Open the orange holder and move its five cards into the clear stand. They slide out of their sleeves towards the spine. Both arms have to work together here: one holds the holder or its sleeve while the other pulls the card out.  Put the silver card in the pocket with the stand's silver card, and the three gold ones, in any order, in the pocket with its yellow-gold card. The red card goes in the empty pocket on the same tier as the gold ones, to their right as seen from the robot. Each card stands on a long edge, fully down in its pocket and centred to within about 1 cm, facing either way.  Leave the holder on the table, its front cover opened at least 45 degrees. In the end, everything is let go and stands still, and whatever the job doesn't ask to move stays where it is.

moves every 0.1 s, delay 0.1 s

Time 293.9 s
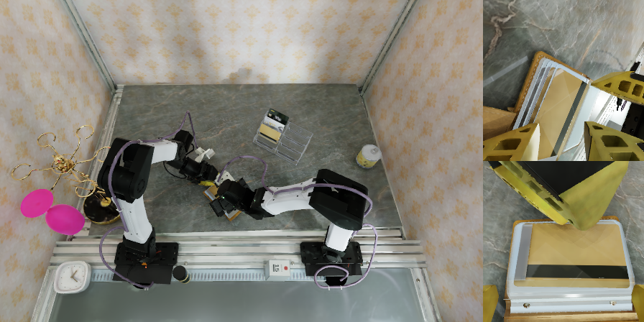C560 R490738346455575548574500568093 L485736355577561481561421490027

R506504493 L495511497499500505500
R505504493 L495511497499500505500
R504504492 L495511498499500505500
R505504493 L495511498499500505500
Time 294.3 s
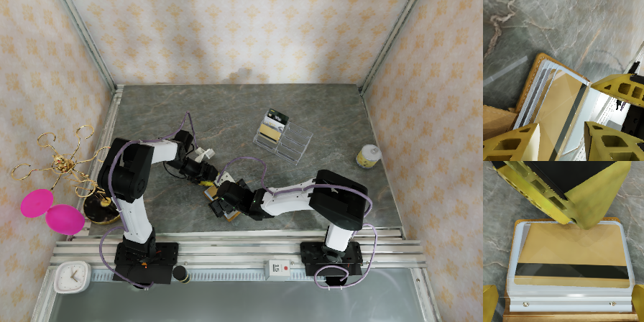C560 R490738346455575549574500567093 L485735355577561481560421490027

R505504494 L495511498499500505500
R505504496 L495511498499500505500
R506504496 L495511498499500505500
R506504496 L495511498499500505500
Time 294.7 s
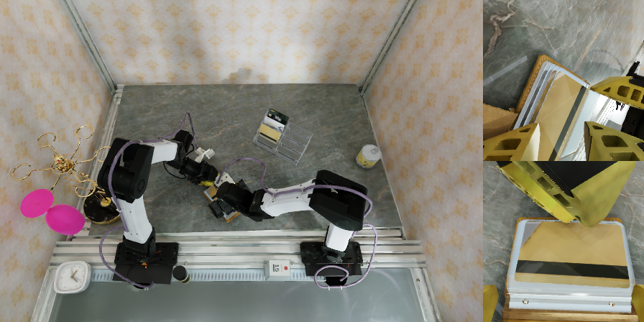C560 R490738345455575549574500567093 L485735355577561481560421490027

R506504496 L495511498499500505500
R506504496 L495511498499500505500
R506505496 L495511498499500505500
R505505498 L495511498499500505500
R505505500 L495511498499500506500
